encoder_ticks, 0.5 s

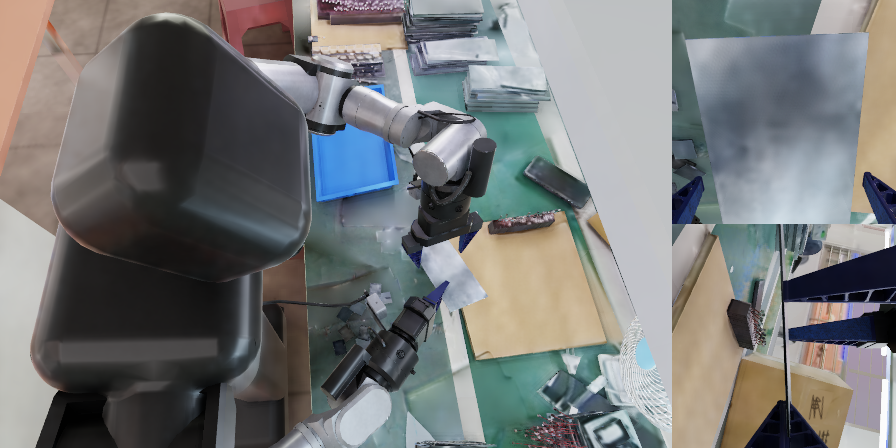R joints -5 -19 34 -92 51 -14 -132, 394 39 121, 64 76 -15, -7 25 96, 2. L joints -44 39 -30 -98 60 89 -62, 396 104 116, 7 -25 -97, 96 28 0, 96. Camera 158 -204 948, 3 43 -90, 100 -7 0
1991,1830,2436,1007,2625,1893,548,2,1553,2495,1701,930,2732,3057,1343,96

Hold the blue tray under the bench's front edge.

1991,1830,2436,1007,2625,1893,548,0,1580,2586,1755,874,2802,3087,1299,96
